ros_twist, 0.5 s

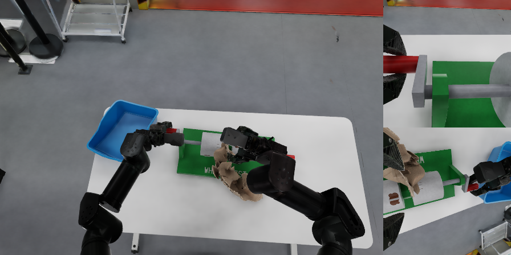R 541 -124 298, 45 33 -83, 88 -35 33, 69. L 702 122 82, 51 -28 -81, -82 11 -56, 27. Camera 79 2 1354, 45 2 -89, -1 -100 -2

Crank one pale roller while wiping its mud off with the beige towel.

right_twist: {linear: {x: -0.061, y: -0.065, z: -0.009}, angular: {x: 0.11, y: 0.05, z: -0.14}}
right_gripper: {position: 0.070}
left_twist: {linear: {x: 0.000, y: 0.000, z: 0.000}, angular: {x: 0.00, y: 0.00, z: 0.00}}
left_gripper: {position: 0.000}
